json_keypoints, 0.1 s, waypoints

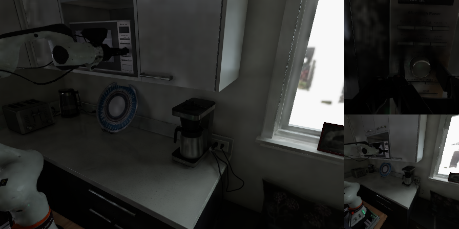R 578 -3 647, 100 -3 0, -3 -100 0, 49. Camera -237 -726 712, 82 44 -37, 47 -88 0
{"arm": {"points": [457.7, 0.4, 647.3, 578.6, 31.6, 647.3, 576.7, -37.2, 647.0]}}

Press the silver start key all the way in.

{"arm": {"points": [438.4, -5.7, 631.2, 559.2, 25.9, 631.7, 557.5, -43.4, 631.5]}}
